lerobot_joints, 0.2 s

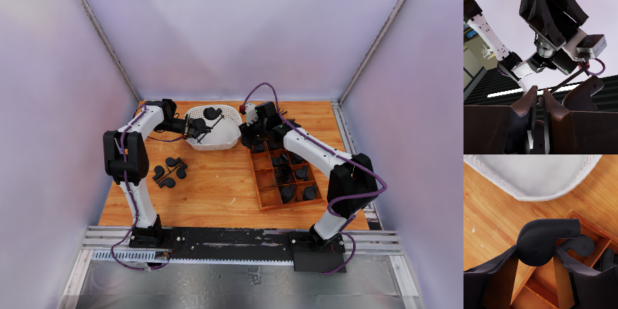R joints 31 99 76 -22 -11 -5, 376 -44 151, 49 53 -70, 68 -73 -8, 40. L joints -3 116 93 -69 78 -63, 355 111 246, -7 -98 -20, 90 -15 41, 4. Camera -110 -2 853, 51 3 -86, 2 -100 -2
{"right_j1.pos": 31.2, "right_j2.pos": 99.1, "right_j3.pos": 76.3, "right_j4.pos": -22.1, "right_j5.pos": -11.4, "right_j6.pos": -5.3, "right_grip.pos": 45, "left_j1.pos": -3.4, "left_j2.pos": 116.2, "left_j3.pos": 93.1, "left_j4.pos": -68.9, "left_j5.pos": 78.3, "left_j6.pos": -62.8, "left_grip.pos": 4}

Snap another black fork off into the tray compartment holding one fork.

{"right_j1.pos": 29.3, "right_j2.pos": 107.7, "right_j3.pos": 89.2, "right_j4.pos": -39.0, "right_j5.pos": -5.3, "right_j6.pos": -1.6, "right_grip.pos": 0, "left_j1.pos": -3.6, "left_j2.pos": 117.2, "left_j3.pos": 94.4, "left_j4.pos": -71.0, "left_j5.pos": 77.9, "left_j6.pos": -61.1, "left_grip.pos": 0}
